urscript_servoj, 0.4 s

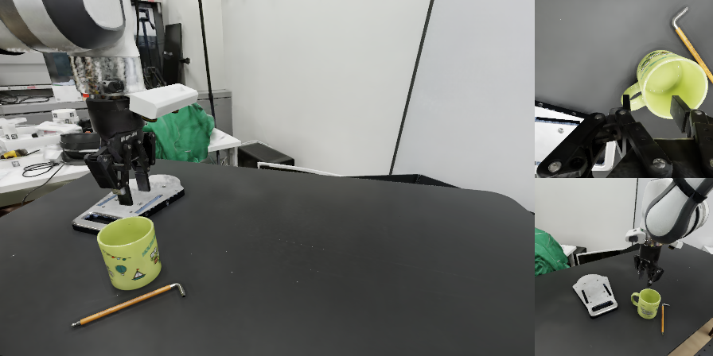R joints -55 3 63 -150 -4 152 -81, 426 66 146, 0 -1 -100, -100 -4 0, 47. Camera 72 -242 374, 88 18 -43, 21 -98 2
servoj([-0.9523, 0.0547, 1.0931, -2.6229, -0.0678, 2.6475, -1.4110])
rq_move(120)

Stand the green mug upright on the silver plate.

servoj([-0.9274, 0.1322, 1.0415, -2.6176, -0.2057, 2.6759, -1.3143])
